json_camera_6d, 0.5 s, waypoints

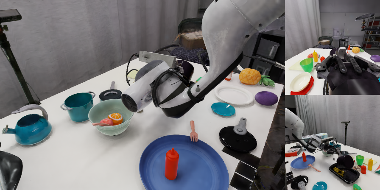R 148 -130 776, 55 -45 70, 83 28 -48, 27. Camera 487, -3 -84 -53
{"arm": {"position": [0.148, -0.130, 0.776], "rotation": [-0.024, -0.846, -0.533, 0.832, 0.278, -0.479], "gripper": 0.027}}

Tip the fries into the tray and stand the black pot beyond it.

{"arm": {"position": [0.151, -0.129, 0.779], "rotation": [-0.031, -0.845, -0.534, 0.829, 0.277, -0.486], "gripper": 0.000}}
